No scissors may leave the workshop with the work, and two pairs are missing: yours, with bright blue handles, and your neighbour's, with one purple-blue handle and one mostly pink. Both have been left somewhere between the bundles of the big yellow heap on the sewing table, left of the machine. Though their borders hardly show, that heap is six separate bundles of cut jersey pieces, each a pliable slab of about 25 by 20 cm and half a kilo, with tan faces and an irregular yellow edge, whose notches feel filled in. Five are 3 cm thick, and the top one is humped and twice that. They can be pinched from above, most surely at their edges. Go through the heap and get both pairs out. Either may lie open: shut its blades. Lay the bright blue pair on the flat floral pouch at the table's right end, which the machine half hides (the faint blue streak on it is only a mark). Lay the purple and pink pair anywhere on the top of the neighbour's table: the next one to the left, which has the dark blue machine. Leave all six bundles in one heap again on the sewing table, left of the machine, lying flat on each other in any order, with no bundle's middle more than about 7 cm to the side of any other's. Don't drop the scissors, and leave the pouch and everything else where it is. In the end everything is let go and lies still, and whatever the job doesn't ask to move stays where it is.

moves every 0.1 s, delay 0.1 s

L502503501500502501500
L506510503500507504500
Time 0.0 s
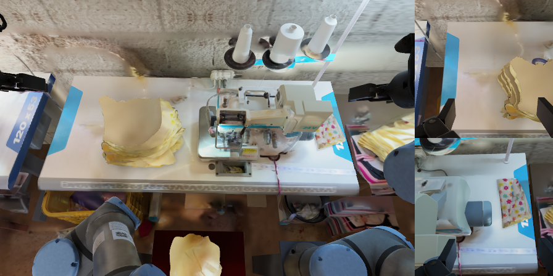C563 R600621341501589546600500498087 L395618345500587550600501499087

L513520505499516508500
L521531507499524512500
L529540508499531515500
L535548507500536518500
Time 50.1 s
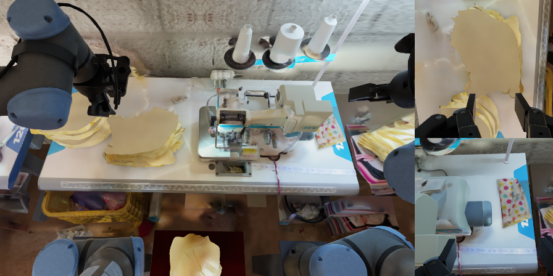C563 R600621341501589546600500498087 L438638347501598518497518402045

L500508501
L501528502
L503557500
L505581495
L507595486
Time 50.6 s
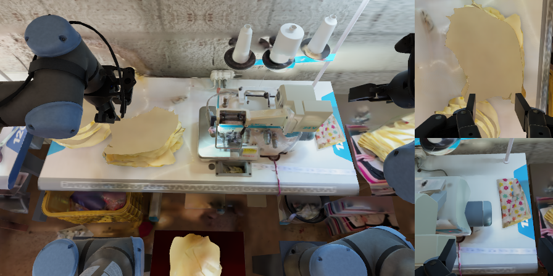C563 R600621341501589546600500498087 L439656347501598518497518402045

L507597477
L507589470
L505571470
L503545478
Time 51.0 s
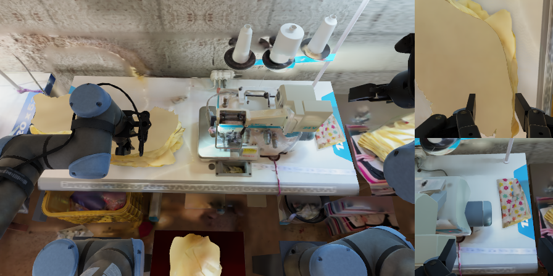C563 R600621341501589546600500498087 L441688338501598518497518402045

L501520490
L501505498
hold
hold
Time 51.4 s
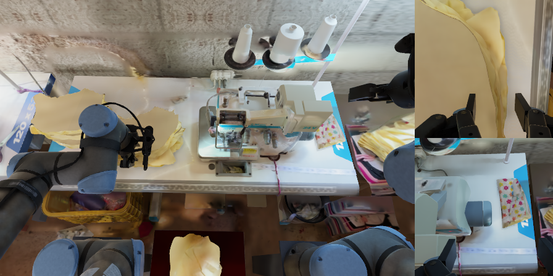C563 R600621341501589546600500498087 L442693335501598518497518402045

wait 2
L500503500499499500500
L500507499
L499509499
L500509499
L500507500
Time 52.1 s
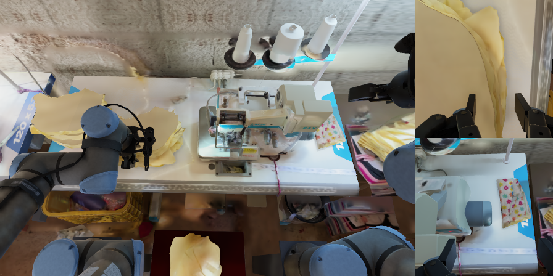C563 R600621341501589546600500498087 L442696335500599517498517401045

L500505500500500500460
L500503500500500500460
L500502499500500500460
L500501500500500500470
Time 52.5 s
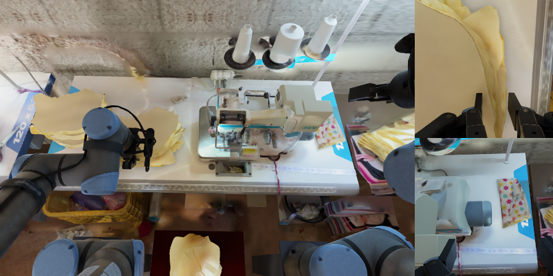C563 R600621341501589546600500498087 L442697335500599517498517401015

L500500499500500500484
L500499500500500500490
L499490502500500500490
L499480504500500500490
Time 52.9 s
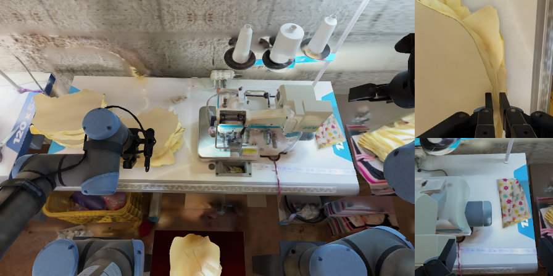C563 R600621341501589546600500498087 L442697335500599517498517401010

L499482504
L500491502
hold
hold
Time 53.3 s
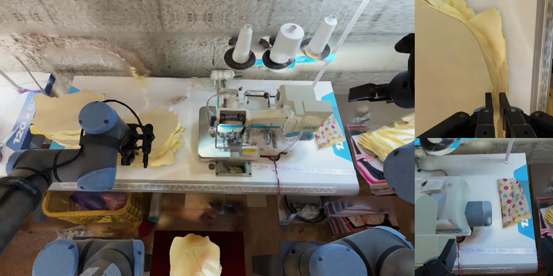C563 R600621341501589546600500498087 L441692336500599517498517401010

L499486505
L499472510
L497454522
L496447529
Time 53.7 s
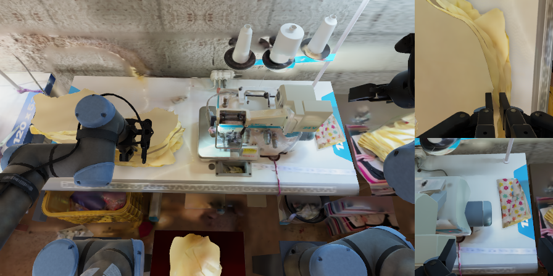C563 R600621341501589546600500498087 L441684339500599517498517401010

L495446540500501500490
L495451545500503500490
L494458552500505500490
L492462555500505500490
